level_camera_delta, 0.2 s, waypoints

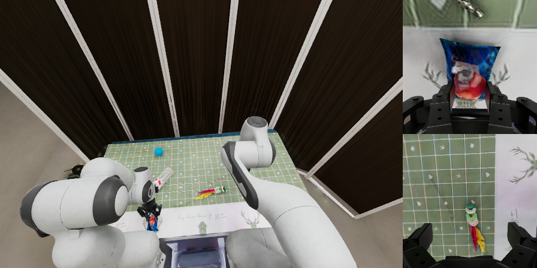R 184 747 422, -1 100 3, 6 3 -100, 85. L -298 1027 250, 5 88 -47, 100 0 9, 34. Camera 1064, -1 76 65, 100 2 0

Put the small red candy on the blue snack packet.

L499503500500500500471
